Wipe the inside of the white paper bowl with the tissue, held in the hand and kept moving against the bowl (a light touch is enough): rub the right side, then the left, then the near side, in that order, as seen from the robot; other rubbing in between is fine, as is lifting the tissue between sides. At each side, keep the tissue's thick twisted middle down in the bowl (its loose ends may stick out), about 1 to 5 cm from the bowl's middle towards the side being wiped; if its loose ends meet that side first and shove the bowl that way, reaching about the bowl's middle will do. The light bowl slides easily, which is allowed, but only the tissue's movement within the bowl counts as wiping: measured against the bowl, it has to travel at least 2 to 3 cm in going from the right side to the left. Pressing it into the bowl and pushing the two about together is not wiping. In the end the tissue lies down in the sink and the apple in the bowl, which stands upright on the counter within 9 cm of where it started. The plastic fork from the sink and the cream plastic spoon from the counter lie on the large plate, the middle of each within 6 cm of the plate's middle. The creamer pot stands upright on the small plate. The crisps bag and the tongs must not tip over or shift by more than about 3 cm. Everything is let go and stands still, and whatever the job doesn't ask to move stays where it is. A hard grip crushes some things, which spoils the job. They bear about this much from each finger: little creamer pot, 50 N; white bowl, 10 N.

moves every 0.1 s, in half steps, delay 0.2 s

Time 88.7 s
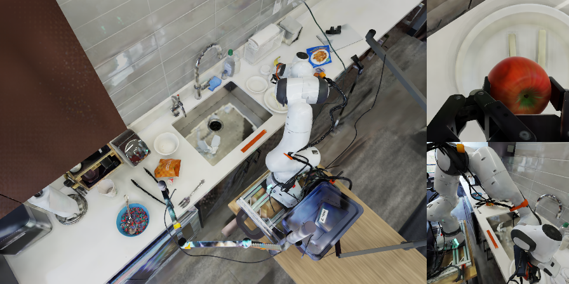C563 R619866520500600499402500478067e594733427

R342480387503514501490
R341480389501514502490
R341480394501514502490
R341480397501514502490
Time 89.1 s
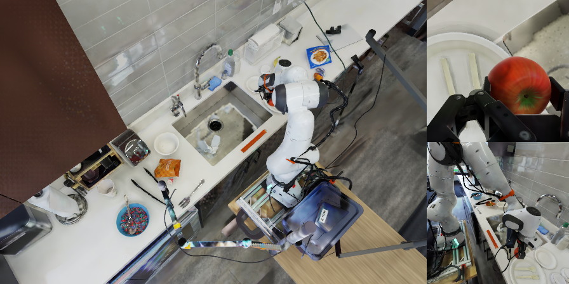C563 R594865505501600499401501485067e589726414

R342480400503514501490
R343480402503514501490
R344482404503514501490
R345482406501514502490
